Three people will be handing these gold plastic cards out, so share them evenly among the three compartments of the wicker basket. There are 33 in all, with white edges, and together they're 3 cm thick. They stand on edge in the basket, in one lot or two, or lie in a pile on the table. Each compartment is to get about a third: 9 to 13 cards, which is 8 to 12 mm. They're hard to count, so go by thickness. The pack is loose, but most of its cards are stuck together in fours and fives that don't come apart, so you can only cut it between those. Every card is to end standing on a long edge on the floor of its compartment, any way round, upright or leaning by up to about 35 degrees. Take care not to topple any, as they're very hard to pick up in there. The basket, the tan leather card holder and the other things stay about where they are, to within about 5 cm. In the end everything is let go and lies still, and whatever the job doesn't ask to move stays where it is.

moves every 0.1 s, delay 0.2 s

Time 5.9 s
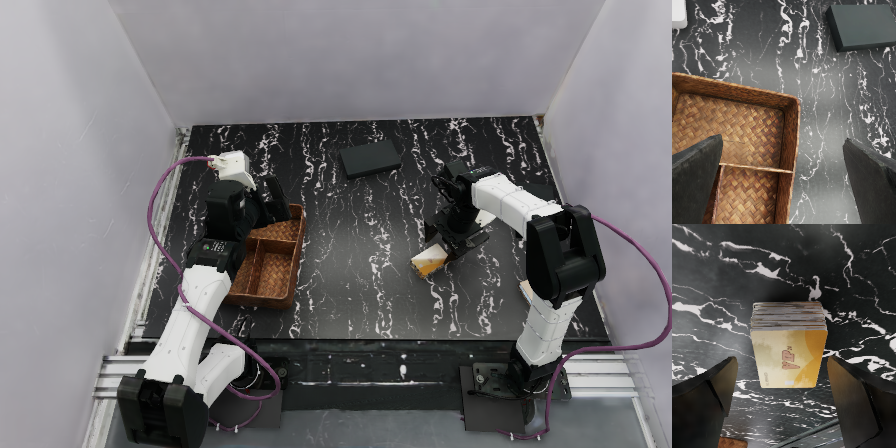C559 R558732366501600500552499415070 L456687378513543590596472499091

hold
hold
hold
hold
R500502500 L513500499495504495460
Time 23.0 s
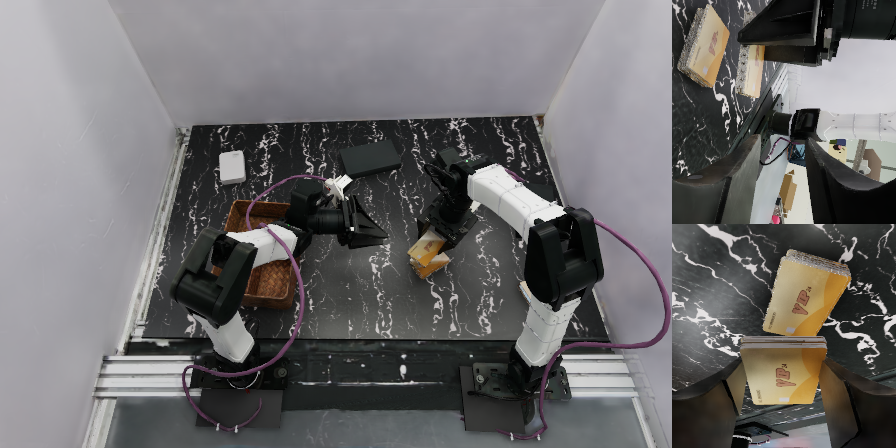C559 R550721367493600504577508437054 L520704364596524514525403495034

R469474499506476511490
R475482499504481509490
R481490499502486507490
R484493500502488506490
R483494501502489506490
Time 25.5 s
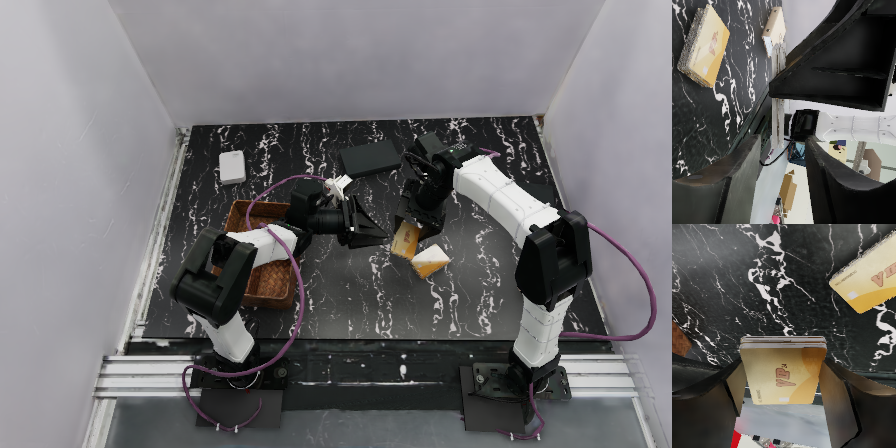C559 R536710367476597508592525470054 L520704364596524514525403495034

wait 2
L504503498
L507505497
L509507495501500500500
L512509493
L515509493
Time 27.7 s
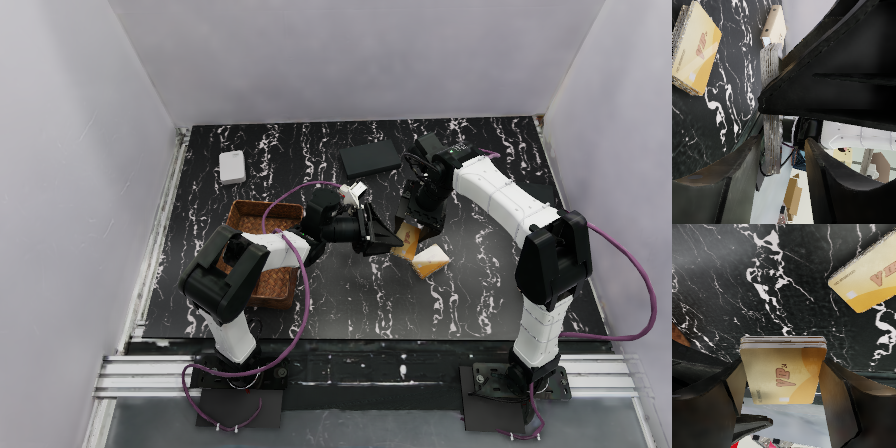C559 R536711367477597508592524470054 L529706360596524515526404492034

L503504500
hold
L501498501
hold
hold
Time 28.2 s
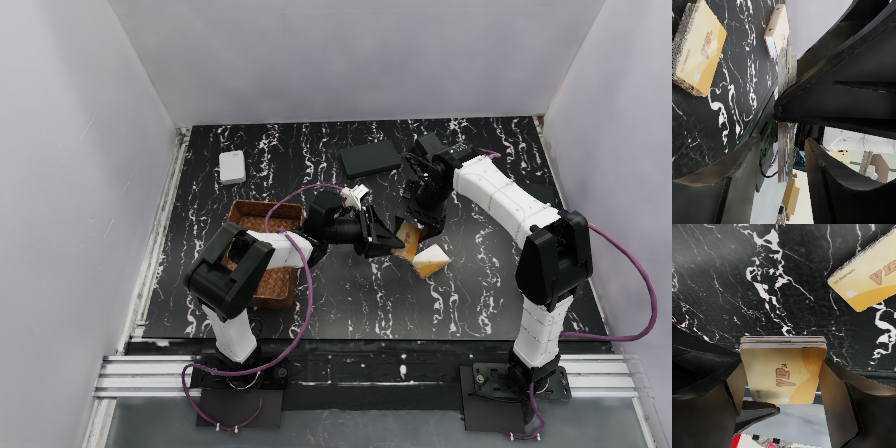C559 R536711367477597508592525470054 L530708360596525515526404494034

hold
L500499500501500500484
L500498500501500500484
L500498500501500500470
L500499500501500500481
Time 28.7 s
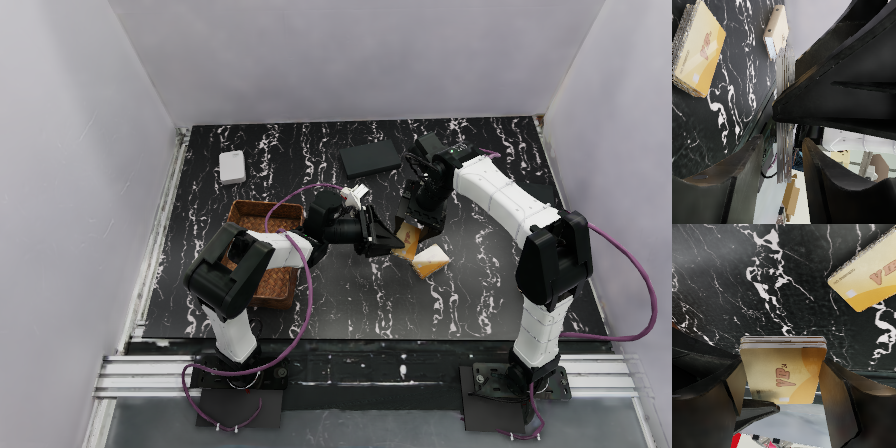C559 R536711367477597508592525470054 L530708360596525515526404494015

L500498500501501500489
L500499500500500500491
L500499500500500500491
L500499500500500500491
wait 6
R500500500500500500519
R500501500500500500519
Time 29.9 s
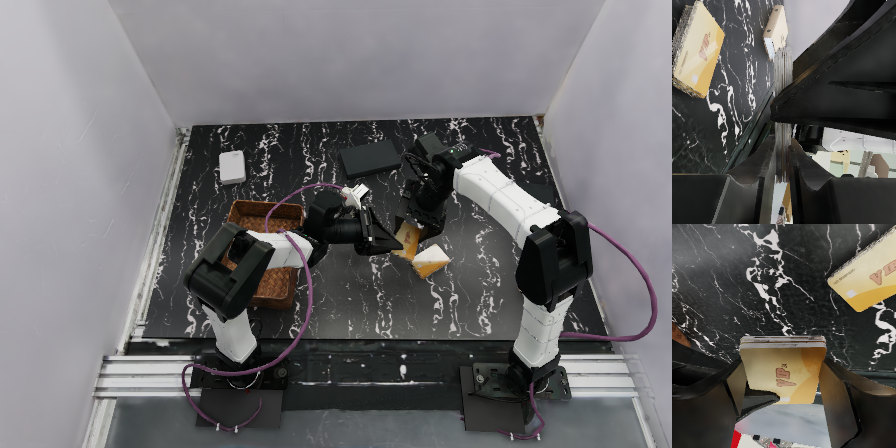C559 R536711367477597508592525470054 L530708360596524515525404493009

R500500500500500500517
hold
hold
hold
hold
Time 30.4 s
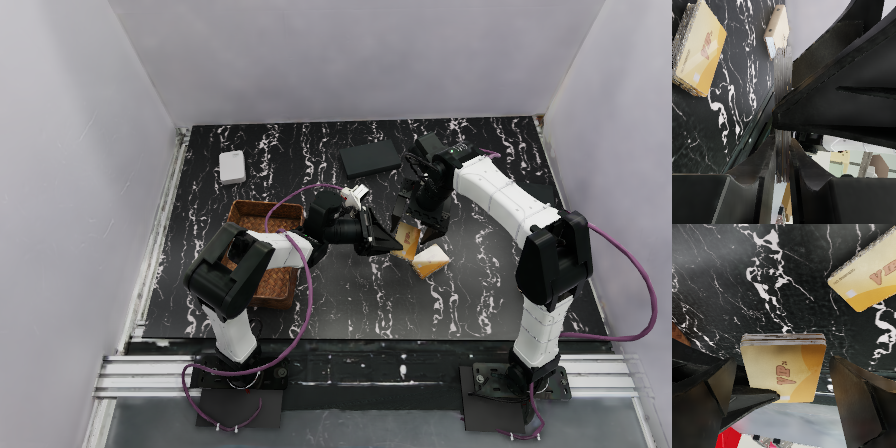C559 R536711367477597508592525470072 L530708360596525515526404494009

R503489499
R506477498
R513476496
R518476496
R529488493 L486495505
R535499491 L472493509
R527506491 L473493508
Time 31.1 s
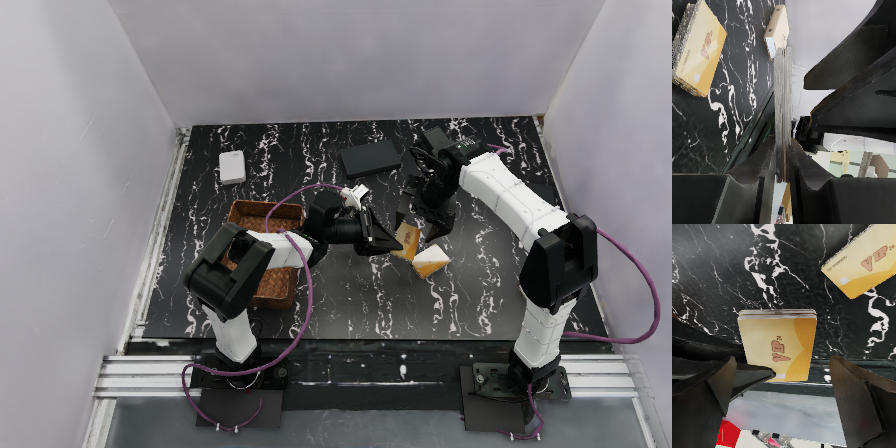C559 R540704366477597509592525469072 L530708360596525515526404494009

R522511494496505499500 L467491508502500508492
R519513498495511498500 L466493503503501516492
R520520499494517496500 L461495502503501524492
R521523503494522495500 L456496505504500527492
R517526507495525494500 L450506508502497530492
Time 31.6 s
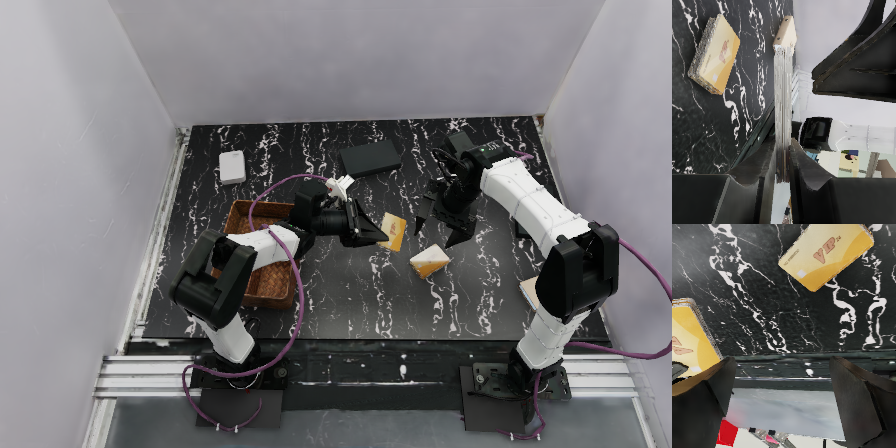C559 R551708361481598504589519459072 L519700365592533520536408487009

R514529511496526493500 L448517505499496533492
R512532513497527492500 L447521503497496534492
R511535514497527491500 L446519502498497534492
R509538514497528490500 L445515503500497533492
R508541514496529489500 L444514504500497533492
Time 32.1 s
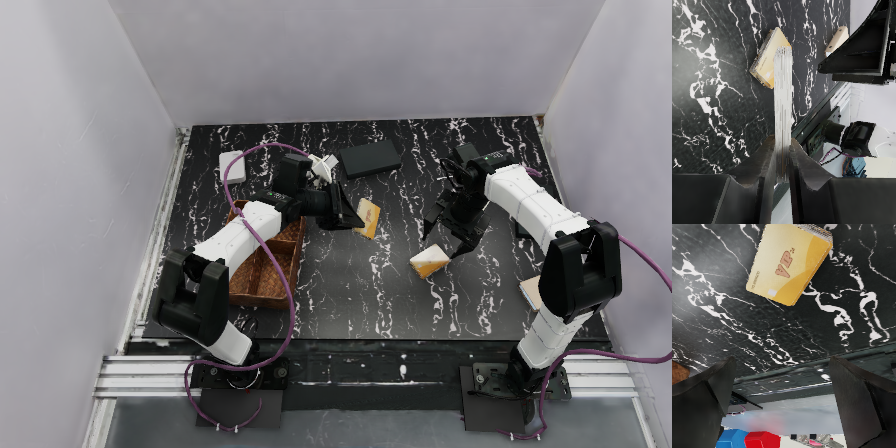C559 R555716361488599502577511438072 L505699371577558527562424484009

R507546512496528489500 L444514504500497533492
R506548511496527489500 L444514505500496533492
R505544509498520492500 L444515506500496533492
R504540509499513494500 L444518507499496534492
R502529507500507496500 L444519508499496533492
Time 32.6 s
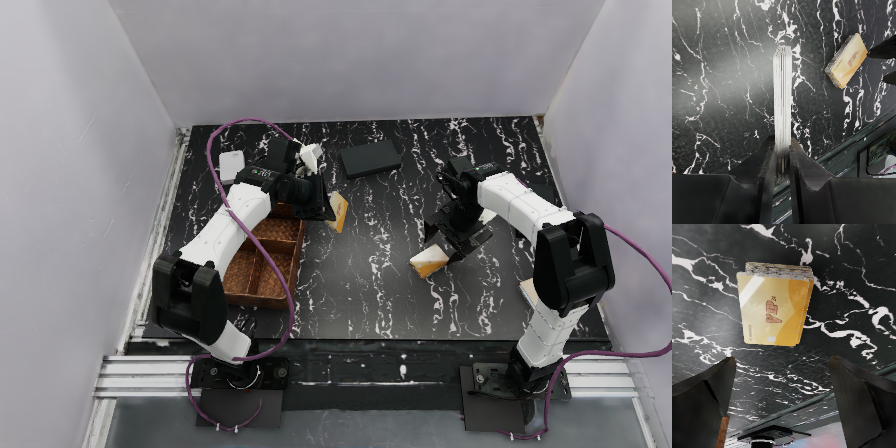C559 R557728363498600499556500417072 L489699375552577536585451481009

R502520507500504497500 L447519508498496531492
R502515505500502497500 L455517505498496525492
R502513503499502497500 L461517504497496519492
R503513501499502496500 L467516503497497514492
R503513501498502496500 L471516503496498510492
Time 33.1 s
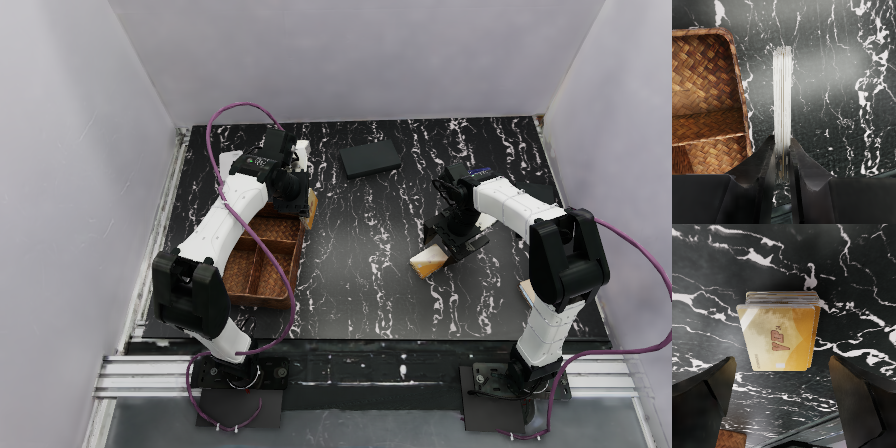C559 R557732365498600501552502415072 L474701379525588541597481483009

R503512500498501497500 L475517502496498508492
R501509499 L479517501495499507492
R500503499 L482517500495499506492
L483518500495499506492
L483518499495498505492
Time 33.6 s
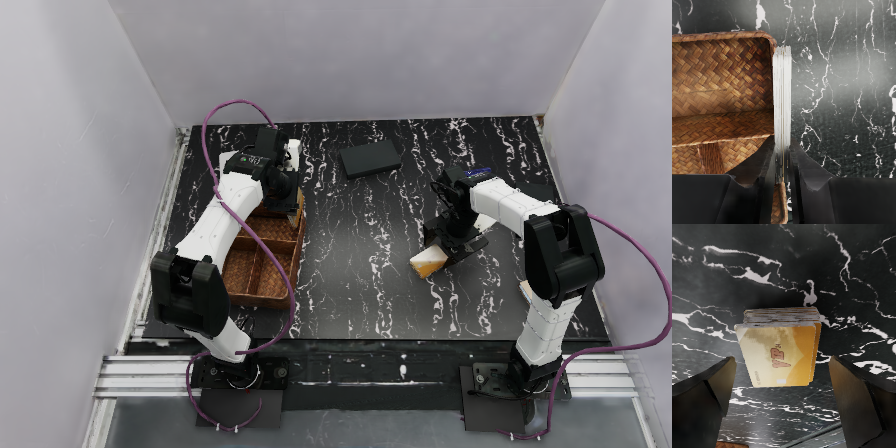C559 R558735365501600499551499414072 L468702381519588543598487483009

L483518500495498505491
L486518499495498504492
L489518498495498504492
L492517497494499503492
L493517497494499503492
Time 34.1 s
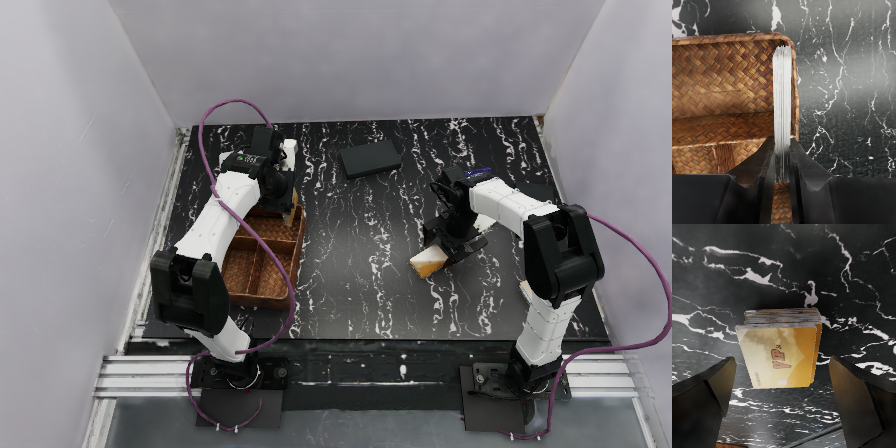C559 R558736365501600499551499414072 L465703382517589543598490484009

L493517497494499502492
L493516497495498502491
L493514496495498502492
L495511496496499502492
L497506497
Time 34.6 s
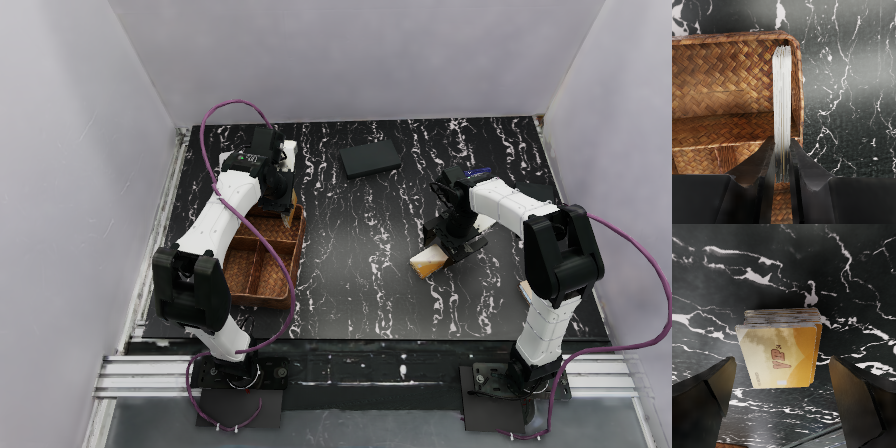C559 R558736365501600499551499414072 L464705382515590541598491484009

L499503498
L499501497
L500501498
L500501498
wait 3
R500501500 L500512498
R500503500 L501523499500499500492
R500505500 L501533500
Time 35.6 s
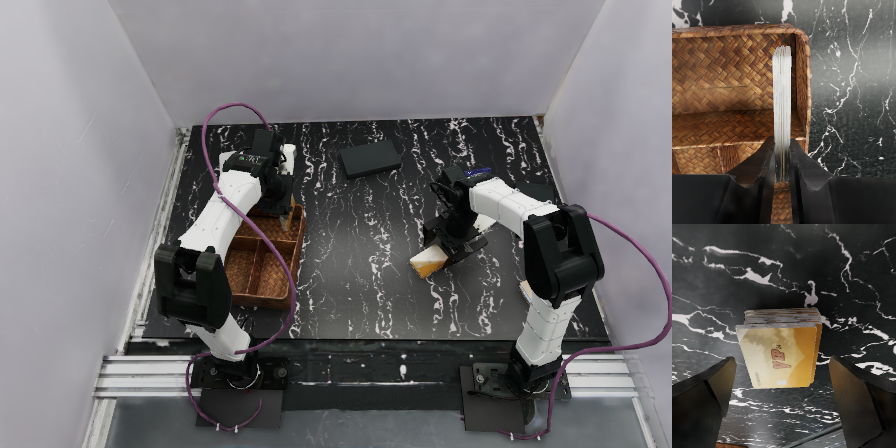C559 R558736365501600499551499414072 L463707381514591538598491485009

R500507501 L503532506503498499492
R499506501 L504520510505498498491
R499507503 L503525505502498499491
R499507503 L504519507503498499491
R499508503 L504516510505498498491
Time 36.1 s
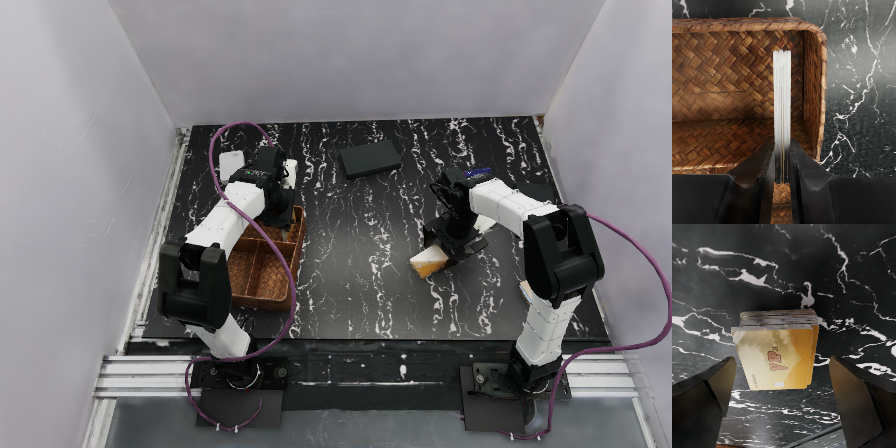C559 R558736364501600499551499414072 L463720378513593535599492486009

R499508503 L505513510505498498491
R499509503 L505510510504498498492
R499510502 L506508510504498498492
R499511502 L505507510504498498492
R499510502 L505507509504498498492
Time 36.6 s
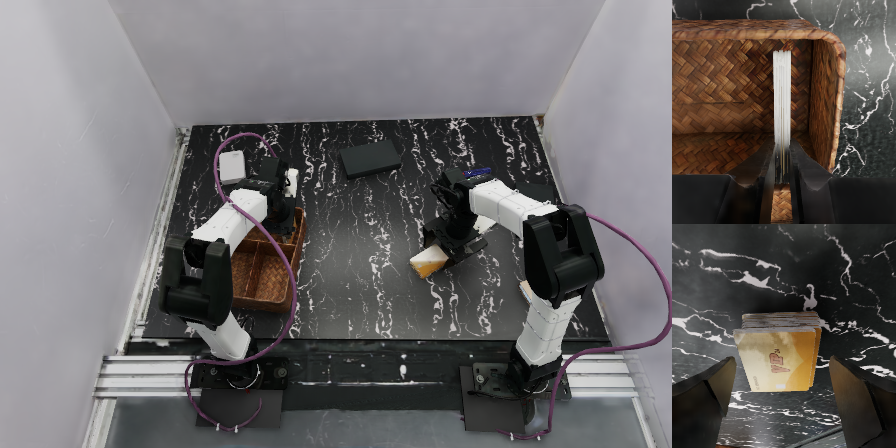C559 R558737365501600500551499414072 L463726379512593536599492486009

R499509502 L505507509504498498491
R499508502 L506507509504498498492
R499508502 L505505509504498498491
R499508501 L504504508503498498491
R500508500 L504503506502498499492
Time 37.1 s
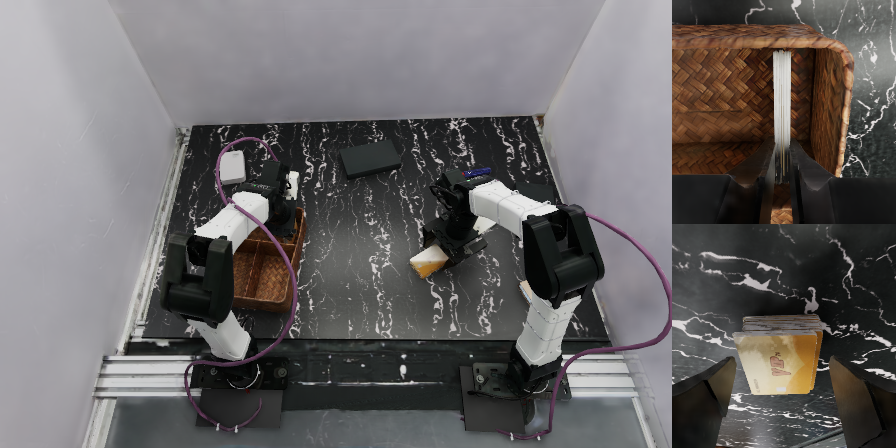C559 R558737365501600500551500414072 L463729379513592538599492486009

R500506499 L504503505
R500503500 L504503504
L503503504
L503502503
L502502502
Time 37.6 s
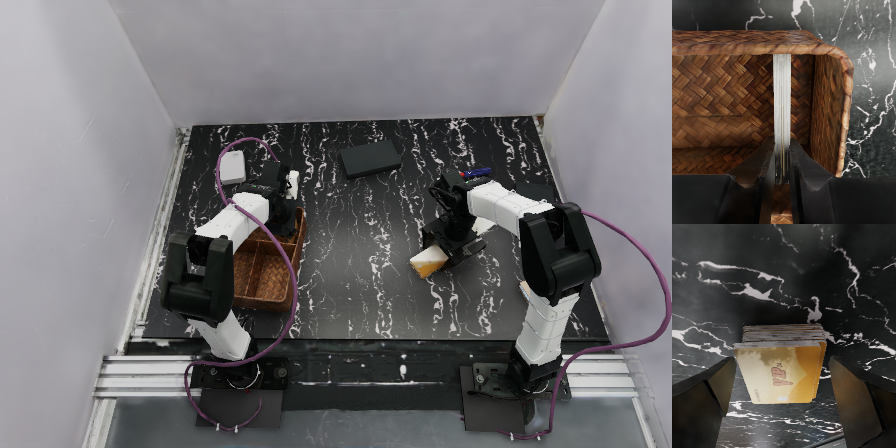C559 R558739365501600500551499414072 L463729380513591539599492487009

L502501500
L502501499
L501501498
L501501498
L501501498
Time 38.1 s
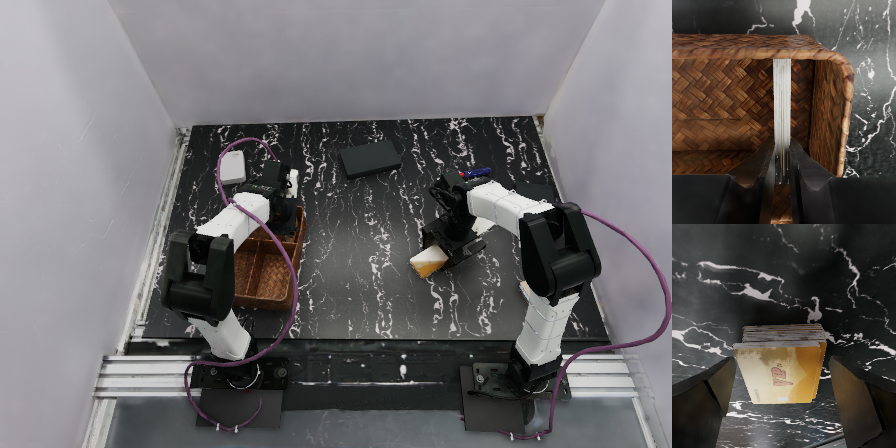C559 R558739365501600500551499414072 L463729381512591540599492489009

L501501498
L501501498
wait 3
R499499500500500500494 L501501497500502500492
R499499500500500500494 L503502496
R500499500500500500491 L504502494499503500492
R499499500500500500495 L504502493499503500491
R500499500500500500493 L503502493
L502503494
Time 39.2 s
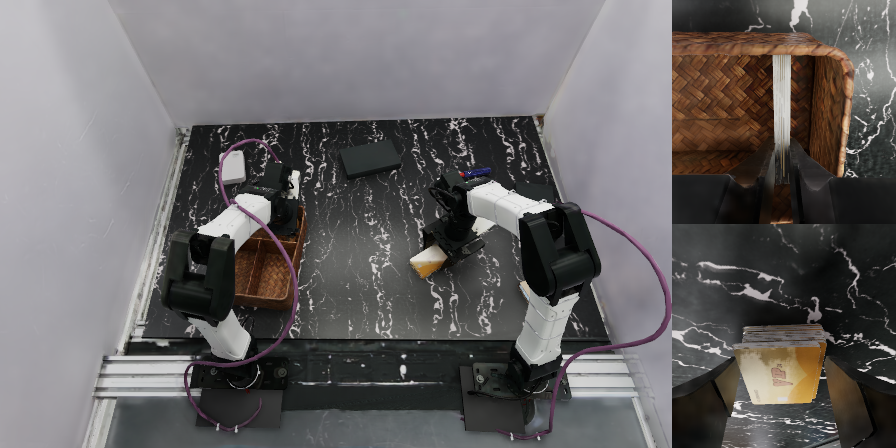C559 R558739365501600500551499414062 L464730381512591540599492488009

R500499500500500500479 L502503494
R500499500500500500481 L501503495
R500499500500500500486 L501502495
R500499500500500500487 L501501496
R500496500500500500487 L501500496499502499514
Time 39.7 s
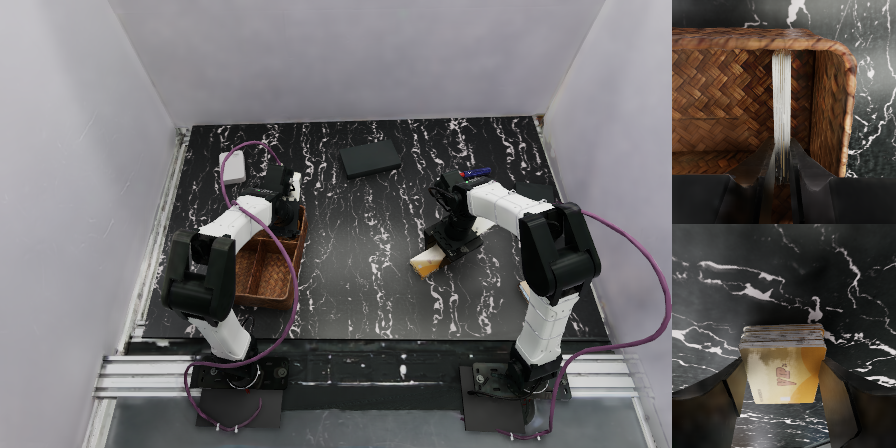C559 R558739365501600500551499414054 L464731380512591540599492487009

R500492500 L501500497499502499506
R500489500 L504500497499502499505
R500488499 L506496500
R500490499 L506495501
R500492499 L505494502501500498500
